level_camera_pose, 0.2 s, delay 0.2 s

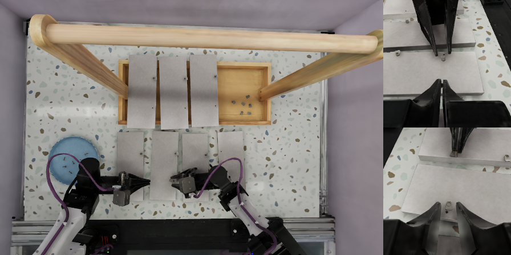R -16 857 -186, -96 24 -12, -12 2 99, 21. L -109 827 -182, 98 18 -5, -5 -2 -100, 4. Camera 900, 5 100 1, 100 -5 0
R496714203404524488488502599021 L473707204598518495495498400004

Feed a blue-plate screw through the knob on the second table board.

R496716204404524488488502599020 L473707204598518495495498400000
